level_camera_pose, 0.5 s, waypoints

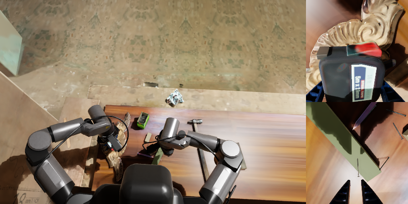R 87 1206 258, -3 100 -6, -44 4 90, 15. L -218 1189 298, 6 99 -12, -76 -4 -65, 67. Camera 1326, 2 91 41, 100 -2 0
R522802314497600494456504590015 L446797325506599488424496435067

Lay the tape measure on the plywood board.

R520802315498600494454504589015 L407798315502600495410499456026
